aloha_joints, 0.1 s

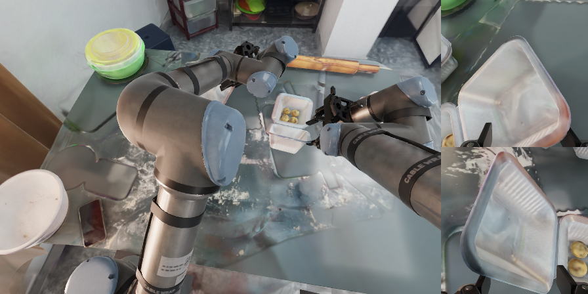R joints -81 -104 -119 -34 122 -86, 531 -193 122, 11 55 -83, 98 7 18, 71. L joints -106 -136 -72 -63 131 -55, 735 115 93, 18 63 -76, 67 -64 -37, 73. Camera 65 -25 781, 49 15 -86, 19 -98 -6
[-1.845, -2.367, -1.253, -1.095, 2.281, -0.968, 0.83, -1.419, -1.817, -2.078, -0.588, 2.128, -1.493, 0.81]

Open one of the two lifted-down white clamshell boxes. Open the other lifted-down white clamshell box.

[-1.847, -2.392, -1.246, -1.081, 2.301, -0.876, 0.84, -1.413, -1.835, -2.156, -0.445, 2.110, -1.488, 0.81]
